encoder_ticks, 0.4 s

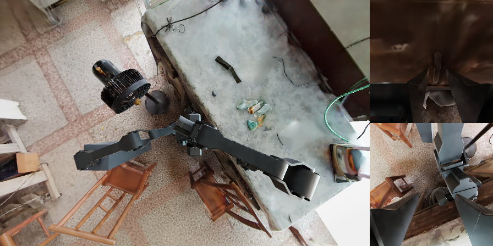R joints 64 94 63 -50 -4 -27, 127 -115 310, -1 16 -99, 100 2 0, 59. L joints -69 172 108 36 -9 -6, 254 -203 86, 45 -76 -46, -86 -52 2, 30. Camera 133 -78 937, 8 -1 -100, 1 -100 1
2773,3115,2760,1475,1997,1738,59,1258,4005,3280,2457,1943,1984,30

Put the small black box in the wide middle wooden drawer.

2773,3115,2760,1475,1997,1738,60,1259,4004,3279,2466,1944,1988,30
